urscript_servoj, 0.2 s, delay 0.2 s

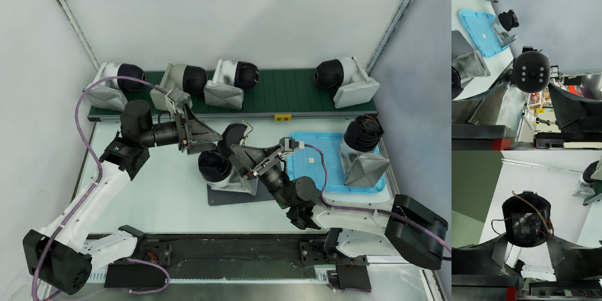R joints 60 68 23 69 19 78, 194 3 325, 70 61 38, 34 19 -92, 73. L joints -22 63 56 -7 52 -60, 219 56 334, 27 -95 -14, -29 -22 93, 86. Camera -175 8 951, 51 2 -86, 1 -100 -2
servoj([1.0542, 1.1901, 0.3937, 1.2076, 0.3253, 1.3599]) # right
rq_move(39) # right
servoj([-0.3823, 1.1031, 0.9827, -0.1242, 0.9028, -1.0394]) # left
rq_move(2) # left

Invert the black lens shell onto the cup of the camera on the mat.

servoj([1.0547, 1.1897, 0.3913, 1.2000, 0.3213, 1.3585]) # right
rq_move(158) # right
servoj([-0.3905, 1.1088, 0.9970, -0.1172, 0.9348, -1.0112]) # left
rq_move(0) # left
